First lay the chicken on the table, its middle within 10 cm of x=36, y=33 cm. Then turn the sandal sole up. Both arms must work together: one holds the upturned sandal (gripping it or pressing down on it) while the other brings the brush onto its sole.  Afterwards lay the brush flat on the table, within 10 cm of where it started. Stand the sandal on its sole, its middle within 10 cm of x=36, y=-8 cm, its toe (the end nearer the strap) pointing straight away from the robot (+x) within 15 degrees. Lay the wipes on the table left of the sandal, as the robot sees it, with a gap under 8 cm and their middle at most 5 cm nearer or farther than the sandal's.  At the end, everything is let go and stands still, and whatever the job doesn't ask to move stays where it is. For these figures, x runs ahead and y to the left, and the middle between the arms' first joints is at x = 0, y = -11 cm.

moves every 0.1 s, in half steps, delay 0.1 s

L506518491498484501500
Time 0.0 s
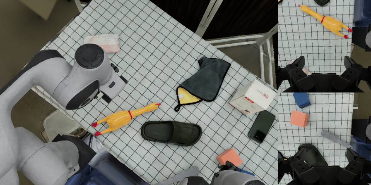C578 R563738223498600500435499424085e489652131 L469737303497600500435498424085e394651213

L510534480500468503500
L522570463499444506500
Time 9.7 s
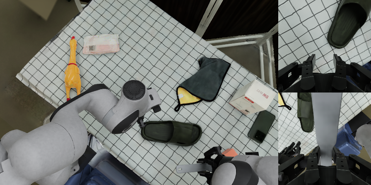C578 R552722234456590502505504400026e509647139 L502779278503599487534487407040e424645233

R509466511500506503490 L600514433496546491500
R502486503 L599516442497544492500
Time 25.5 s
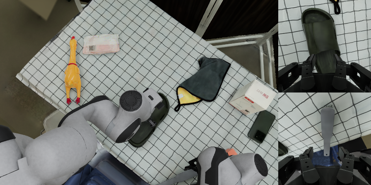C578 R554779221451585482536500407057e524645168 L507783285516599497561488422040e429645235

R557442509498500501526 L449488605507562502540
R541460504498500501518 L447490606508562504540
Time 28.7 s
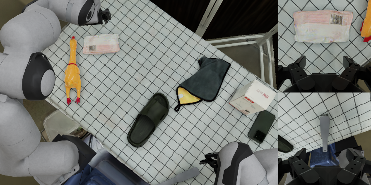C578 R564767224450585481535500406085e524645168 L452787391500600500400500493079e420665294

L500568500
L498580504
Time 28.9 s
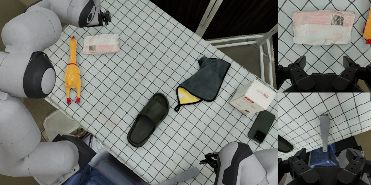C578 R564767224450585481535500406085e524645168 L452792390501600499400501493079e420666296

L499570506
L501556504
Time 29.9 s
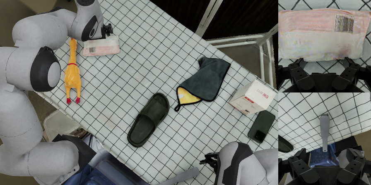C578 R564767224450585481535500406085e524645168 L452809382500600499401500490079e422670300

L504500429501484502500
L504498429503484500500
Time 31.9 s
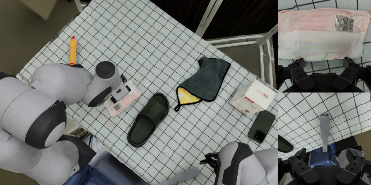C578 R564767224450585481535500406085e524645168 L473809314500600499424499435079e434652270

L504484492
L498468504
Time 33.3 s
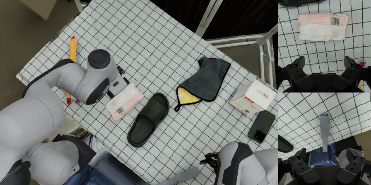C578 R564767224450585481535500406085e524645168 L471778314500600499426499433085e419644237

hold
hold
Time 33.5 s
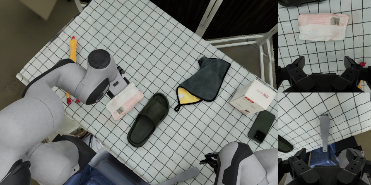C578 R564767224450585481535500406085e524645168 L471778315500600499426500433085e419644237

hold
hold
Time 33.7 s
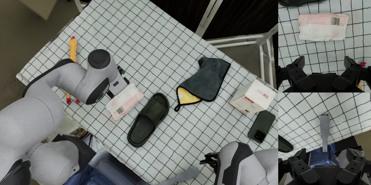C578 R564767224450585481535500406085e524645168 L471778315500600499426500433085e419644237

hold
hold
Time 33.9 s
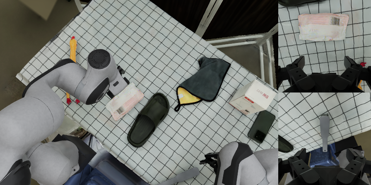C578 R564767224450585481535500406085e524645168 L471778315500600499426500433085e419644237

hold
hold
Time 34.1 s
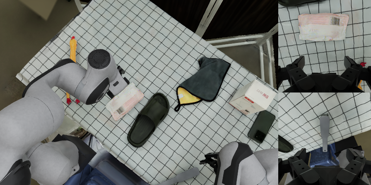C578 R564767224450585481535500406085e524645168 L471778315500600499426500433085e419644237

hold
hold
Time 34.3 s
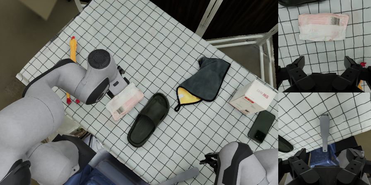C578 R564767224450585481535500406085e524645168 L471778315500600499426500433085e419644237

done
